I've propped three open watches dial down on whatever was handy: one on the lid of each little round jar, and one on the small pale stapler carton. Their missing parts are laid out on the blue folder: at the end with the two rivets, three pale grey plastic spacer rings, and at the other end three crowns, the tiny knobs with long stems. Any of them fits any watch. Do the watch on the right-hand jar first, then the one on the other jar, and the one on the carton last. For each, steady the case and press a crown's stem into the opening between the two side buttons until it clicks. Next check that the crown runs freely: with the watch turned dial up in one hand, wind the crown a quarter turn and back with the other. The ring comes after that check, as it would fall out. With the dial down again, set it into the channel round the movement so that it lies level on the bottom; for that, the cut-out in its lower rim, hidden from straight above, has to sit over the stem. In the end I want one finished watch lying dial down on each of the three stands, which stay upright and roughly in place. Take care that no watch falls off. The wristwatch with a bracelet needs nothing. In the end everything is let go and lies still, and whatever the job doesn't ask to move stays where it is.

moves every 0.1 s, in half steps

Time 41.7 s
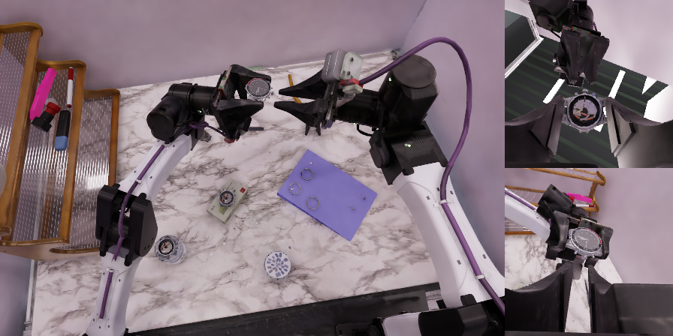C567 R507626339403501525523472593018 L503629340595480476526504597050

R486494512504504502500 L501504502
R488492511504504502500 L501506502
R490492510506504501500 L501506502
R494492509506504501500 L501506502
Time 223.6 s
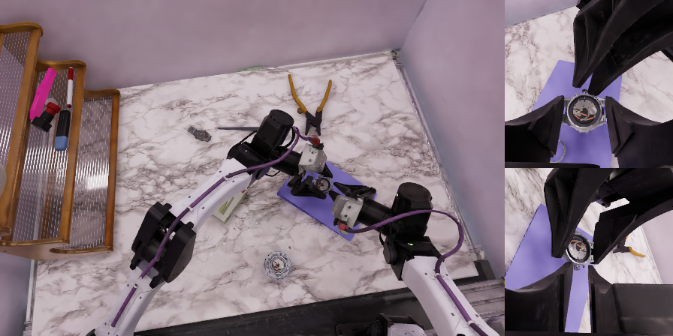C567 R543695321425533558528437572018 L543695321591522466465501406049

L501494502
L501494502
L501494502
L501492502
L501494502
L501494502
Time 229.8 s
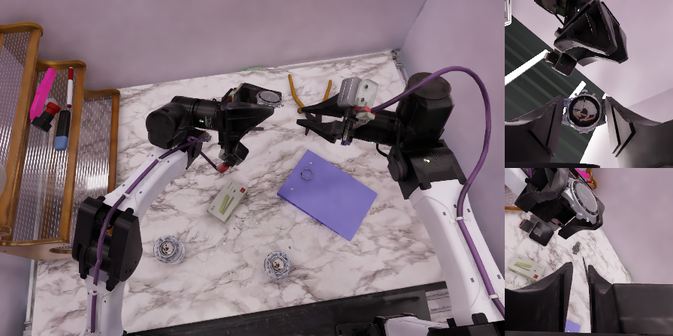C567 R518636336405509530526468591018 L506629334596485475529543585049

R468432517511496512500 L486524544535488483490
R467438516511496512500 L487526545533488484490
R469438514512496511500 L487524545533488484490
R472442512514496510500 L489526544529488485490
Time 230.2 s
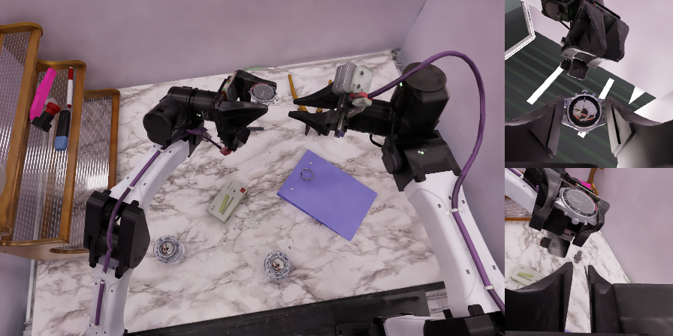C567 R514632338404506528525470592018 L504625335595483473530515594049

R474444511514498510500 L489530544524490486490
R478452508514498510500 L494538543512490489490
R481456508514500510500 L496542544502492492490
R487460509515500507500 L500546546491494497490
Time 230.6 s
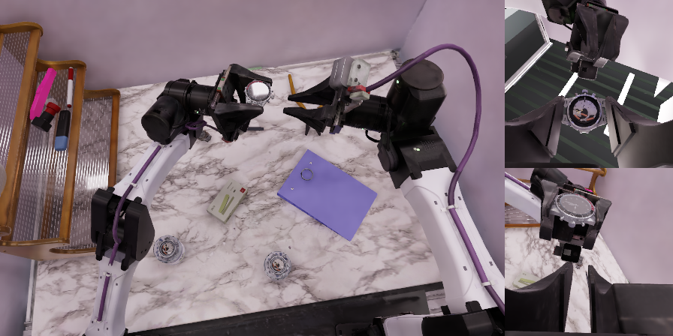C567 R511629338404504526524472593018 L503624334594483472528497596049

R490464510515500507500 L503544547486494497490
R490468510516500506500 L504546548480494499490
R491466508516502506500 L502548549477494499490
R493466507516502506500 L502546549476496500490
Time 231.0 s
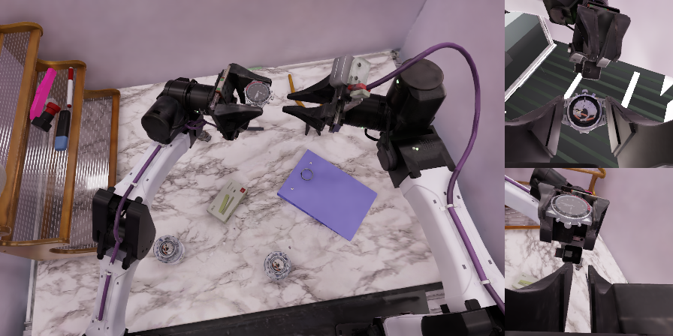C567 R511629338404503526524472593018 L502624334594483472528493596049

R493468507515502504500 L504546548476496500490
R493472507514502503500 L504538541477496499490
R496478508511502502500 L501514526483496497490
R499484506508502502500 L498488508492498496490
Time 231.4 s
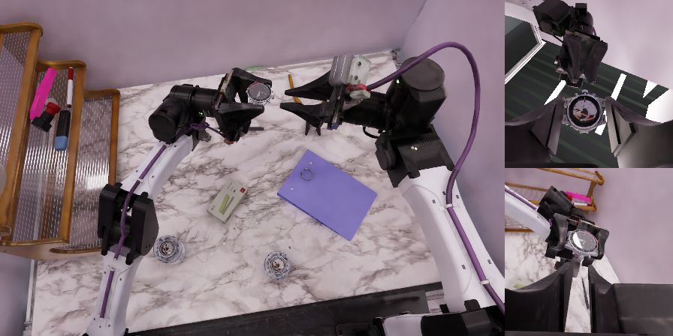C567 R510626338403500525524468592018 L503632340595482475526504596049

R502492506 L497478499
R501498504 L498478494
R502500503 L498482494
L499482491
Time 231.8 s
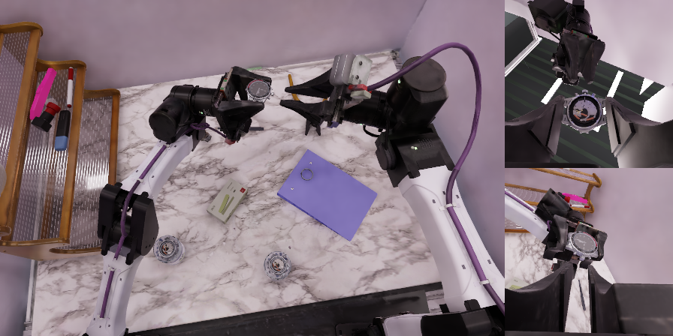C567 R510625339403499526525466591018 L503631341595480476526505597049

L499484491
L500488493
L500492493
L501496494
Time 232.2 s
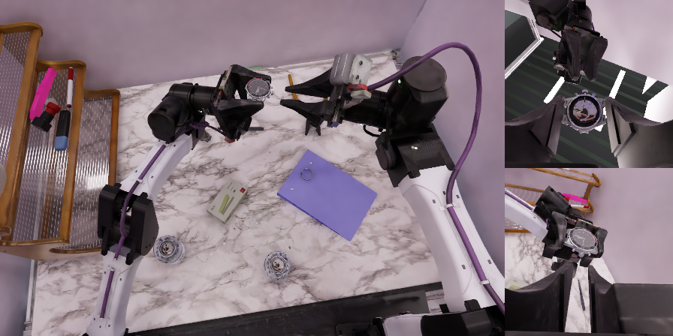C567 R510624339403499526525466591018 L503630341595480475526503597049

hold
hold
R500504500 L501500497
R500504500 L501500497
R500504500
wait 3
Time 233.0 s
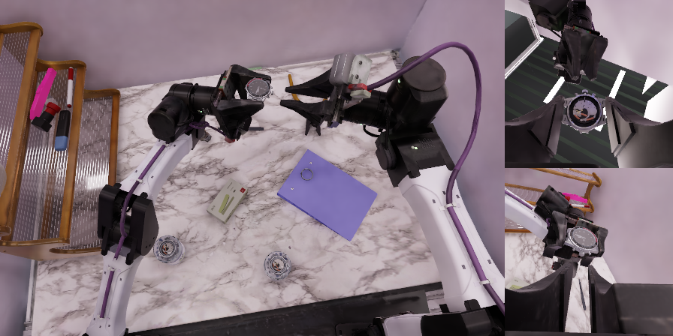C567 R510625339403500526525467591018 L503630341595480475526503597049

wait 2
R498500501
R494500502
R488500504
R481498504
R477496502499500498500
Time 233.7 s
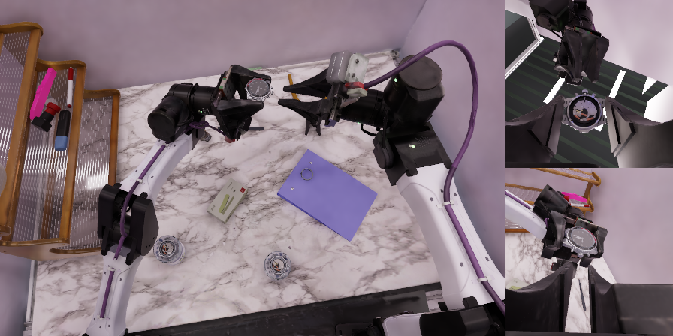C567 R509625340404500527525467591018 L503630341595480475526503597049

R477496502
R480496502
R485500503
R489502502
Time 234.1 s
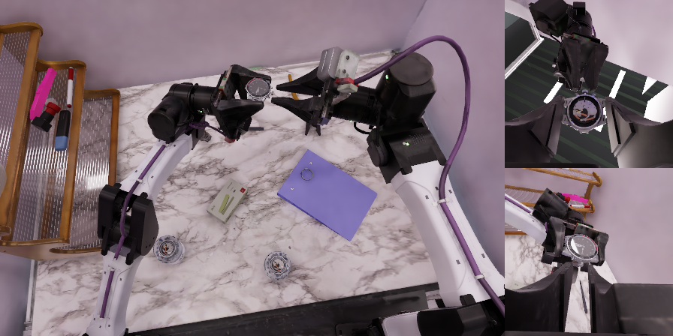C567 R506625340404501527525468591018 L503630341595480475526503597049

R493500500
R494498499
R495496496
R495496496
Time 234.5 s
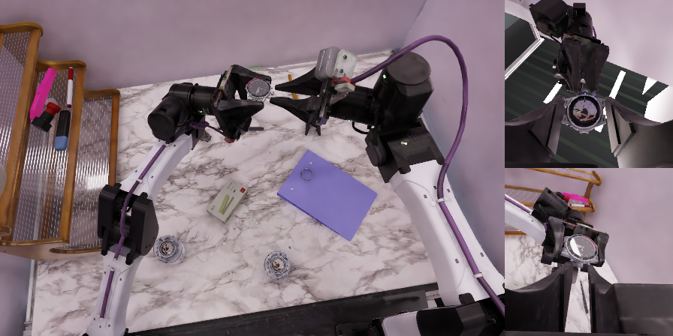C567 R505625340404501527525469592018 L503630340595480475526503597049

R496498498
hold
hold
hold
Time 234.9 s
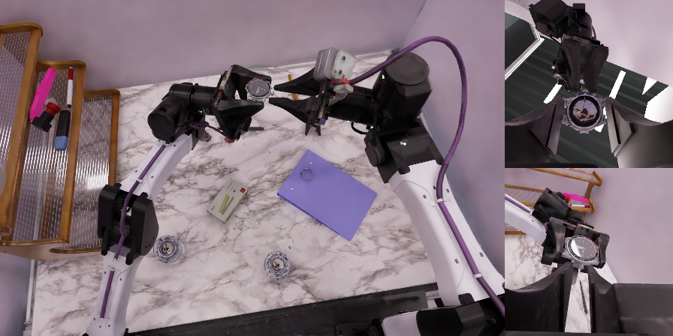C567 R505625340404501527525468591018 L503630340595480475526503597049

hold
R502498499
R502498499501500502482
R502498499501500502482
R502498499501500502490
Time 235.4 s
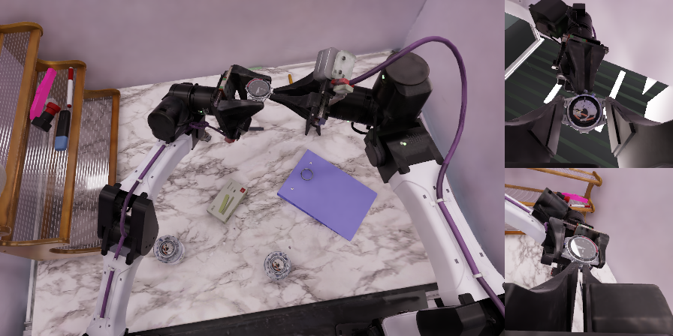C567 R505625340404501527525468591005 L503630340595480475526503597049

hold
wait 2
R500498500491500504496
R498498501478500508496
R498498504464500511496
